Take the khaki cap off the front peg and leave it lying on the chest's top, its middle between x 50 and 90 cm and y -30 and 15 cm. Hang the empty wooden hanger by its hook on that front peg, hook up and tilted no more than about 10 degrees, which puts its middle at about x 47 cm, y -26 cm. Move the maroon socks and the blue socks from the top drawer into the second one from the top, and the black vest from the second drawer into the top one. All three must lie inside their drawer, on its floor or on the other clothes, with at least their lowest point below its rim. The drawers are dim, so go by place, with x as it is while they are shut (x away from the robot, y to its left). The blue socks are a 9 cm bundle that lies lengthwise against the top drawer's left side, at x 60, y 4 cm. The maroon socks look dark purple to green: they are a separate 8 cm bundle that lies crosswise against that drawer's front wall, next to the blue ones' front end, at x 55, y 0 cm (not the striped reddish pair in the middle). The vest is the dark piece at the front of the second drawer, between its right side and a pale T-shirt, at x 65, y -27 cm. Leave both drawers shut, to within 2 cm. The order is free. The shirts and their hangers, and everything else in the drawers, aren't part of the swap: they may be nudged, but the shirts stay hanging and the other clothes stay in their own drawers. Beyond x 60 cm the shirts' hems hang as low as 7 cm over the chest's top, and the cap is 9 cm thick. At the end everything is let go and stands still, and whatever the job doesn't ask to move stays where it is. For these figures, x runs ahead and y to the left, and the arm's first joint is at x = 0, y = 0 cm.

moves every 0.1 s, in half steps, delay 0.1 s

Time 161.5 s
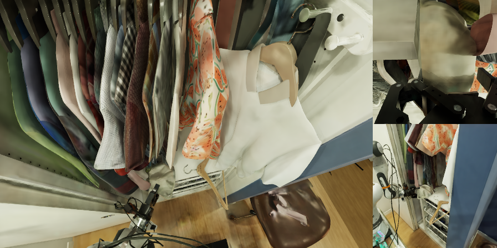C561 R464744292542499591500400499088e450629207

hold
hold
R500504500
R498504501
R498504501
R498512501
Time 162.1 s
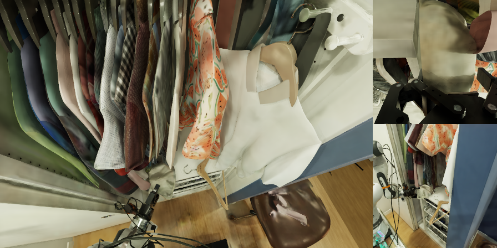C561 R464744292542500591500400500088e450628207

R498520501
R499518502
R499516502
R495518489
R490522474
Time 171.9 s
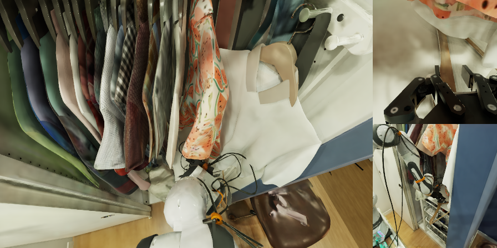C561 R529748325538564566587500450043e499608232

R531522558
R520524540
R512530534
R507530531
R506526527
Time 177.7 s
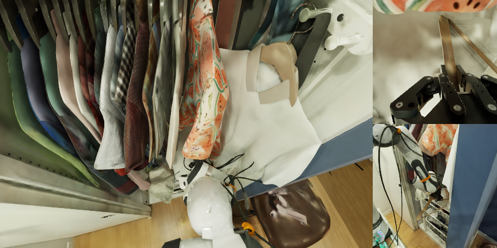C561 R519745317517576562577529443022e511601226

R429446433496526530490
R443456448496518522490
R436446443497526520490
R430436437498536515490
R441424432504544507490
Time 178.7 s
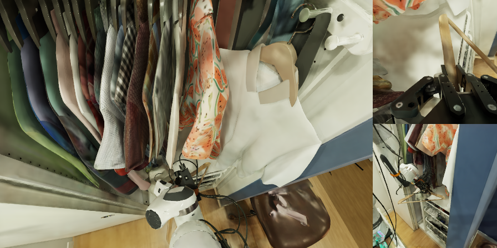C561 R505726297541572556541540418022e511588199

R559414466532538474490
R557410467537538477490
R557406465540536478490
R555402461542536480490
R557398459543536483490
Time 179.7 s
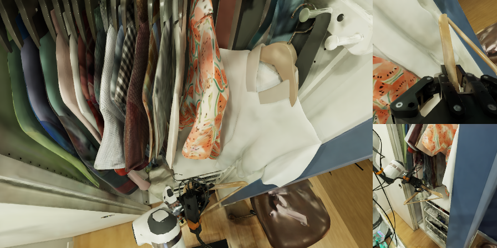C561 R532694278584530544516564425022e517585178

R560370441548536493490
R563366438548536493490
R565362436546538495490
R567358435546540495490
R567356435546540493490e516520404
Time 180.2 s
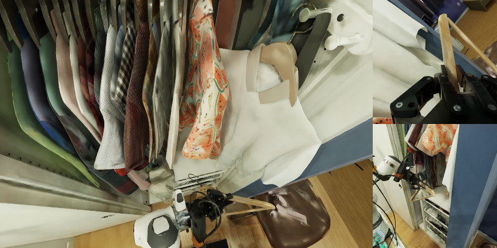C561 R545672264595515526505579439022e523587165

R567354437546542493490
R564350440543542492490
R561346443543544492490
R552340450543544490490
R547338455543544490490
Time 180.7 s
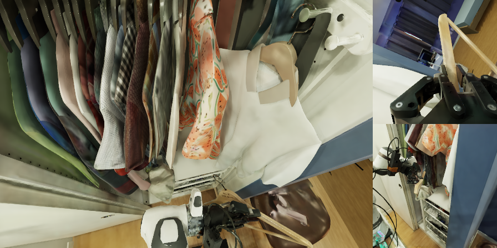C561 R559648250600505500496590457022e525590152

R538332464541544490490
R532326472540544488490
R519318488539544491490
R511312501539544491490
R502356516529532492490
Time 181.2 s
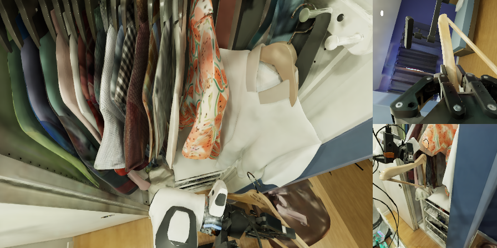C561 R566621239596504473490597480022e523591148

R491356534527530494490
R484350546530534496490
R473336564537536498490
R476370563530526498490
R470372577533526499490
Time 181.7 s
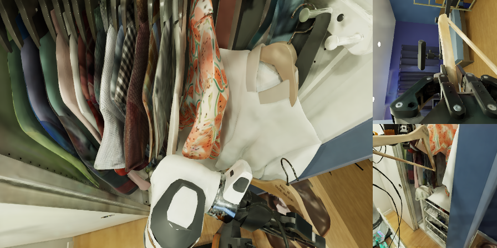C561 R564598240589512457486599499022e518588157

R463382590540524501490
R456378602551522502490
R450386624559520502490
R447398640563518503490
R458432616549514503490
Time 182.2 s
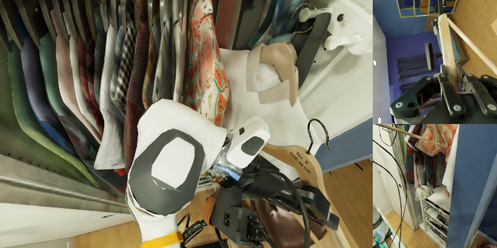C561 R558579252585526454485596525022e514586174

R464452614538512504490
R472468604532510501490
R478474591527508501490
R481478585525508499490
R484478575520508498490
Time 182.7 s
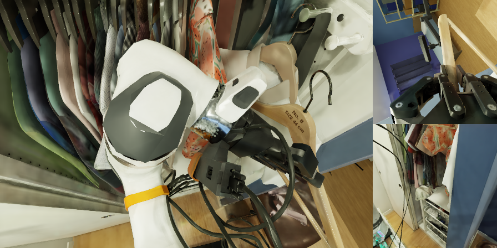C561 R552575266583535456482590539022e511586191

R487480570520506498490
R491482557516506498490
R494484552513506496490
R495484547513506494490
R494486545511504495490
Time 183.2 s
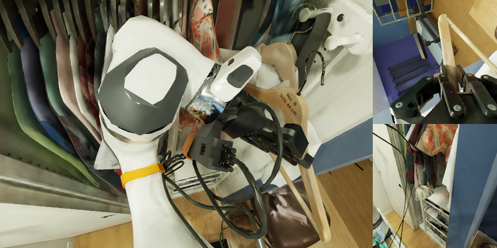C561 R550574273582538457481588543022e510588199

R494486545511504495490
R494486543511504495490
R496486543511504495490
R496486538509502495490
R497488534509502495490
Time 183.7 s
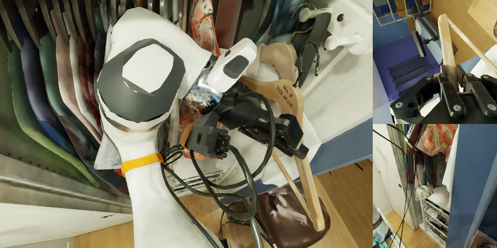C561 R550573277582539458482588544022e509590203

R498488528507502496490
R498486523507502496490
R500486521507502496490
R500486521507502496490
R501490518505502496490
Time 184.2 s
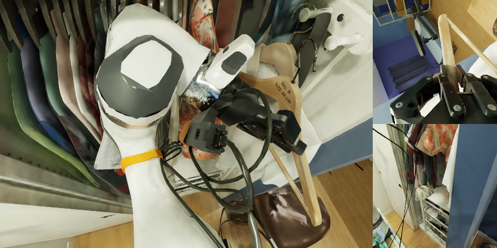C561 R549573278582538458483587545022e509590206

R502492514506502498490
R502494508
R502496501
R503496497
R503498495
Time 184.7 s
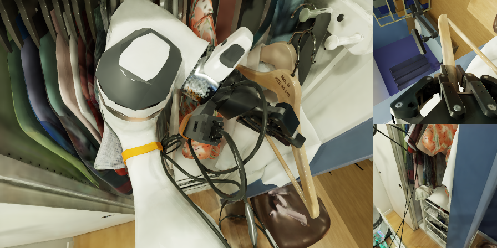C561 R549572281582539458484586548022e508592209

R503500497
R503502497
hold
hold
hold
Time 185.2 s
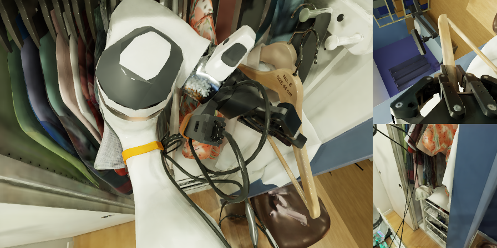C561 R549572280582539458484586548022e508591208

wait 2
R509506504
R519510509499496498490
R533510513499492498490
R545508518500488500490
R552504516500484500490
R556502513500484500490
R557500511500482500490
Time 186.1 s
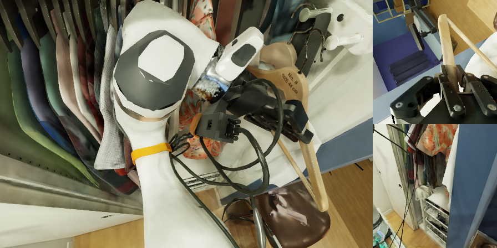C561 R556573284584538462482586547022e510590206

R555502509500482500490
R541502505498486501490
R538502504499488502490
R535502507499488502490
R536502508499488502490
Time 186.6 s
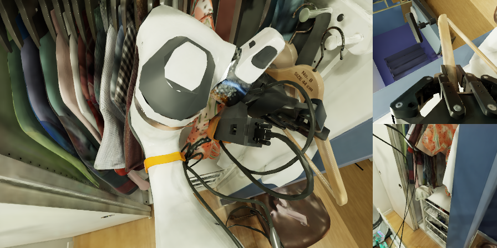C561 R563573285587538467479586546022e512589201

R531502508498490501490
R522502504498492501490
R514504504499494502490
R509508504499494502490
R509514504499494502490
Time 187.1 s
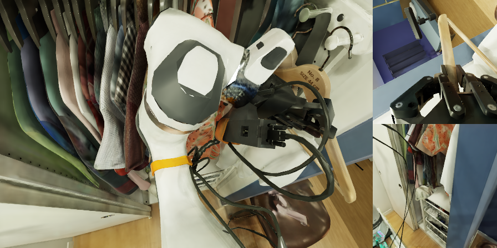C561 R565573286587538469479587545022e512588199

R509514504499494502490
R509518502
R509520502
R509518502
R509512502
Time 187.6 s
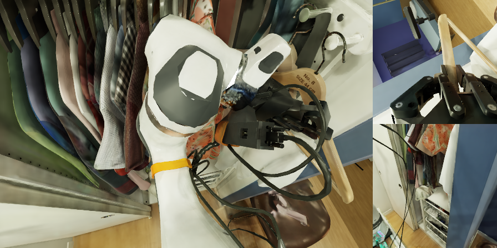C561 R565575286588537470478587543022e513588198

R509508504
R507508502
R507508504
R507508504
R507506502
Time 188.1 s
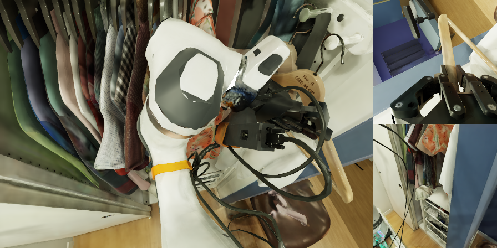C561 R566576286588538471477587543022e513587197

R504506499
R501506498
R498506499
R498504499
R497504497
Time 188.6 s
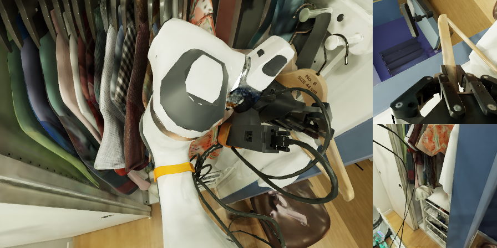C561 R567576286588538472477586544022e513587196

R497504497
R497504497
R497504497
R497504497
R497504497
R497504497500502500531
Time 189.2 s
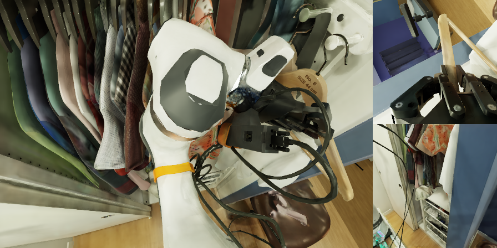C561 R567576286588538472476586545022e513587196

R497504497500502500531
R497504497498502501531
R501494502499500498524
R501488504501498498516
R502486506501498498507
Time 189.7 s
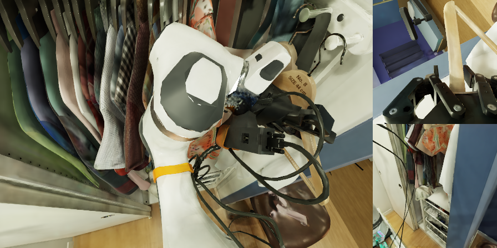C561 R566578285587539470476587544054e513587196

R502486506
R502488506
R502488508
R502490508
R502492508
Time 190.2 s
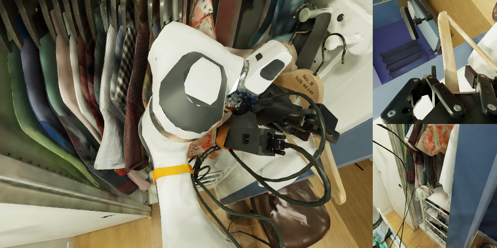C561 R566577285588538471477587545053e513587195

R502496508
R502498508
R486494510
R472488512
R458484512
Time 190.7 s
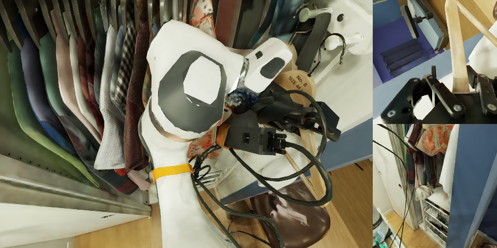C561 R566576286588538472477586545053e513587196

R448482507
R432482486
R421482471
R435486471
R444500451497502503535
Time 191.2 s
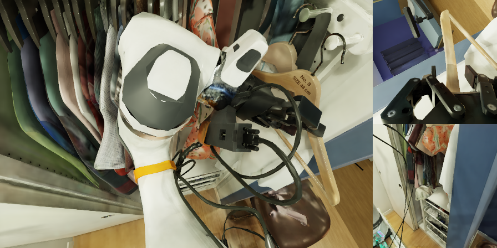C561 R554572285589538473477586545053e511588197

R457516435497504503535
R459526414497504503533
R468528424498504501524
R474544416500502500515
R479558410500502500506
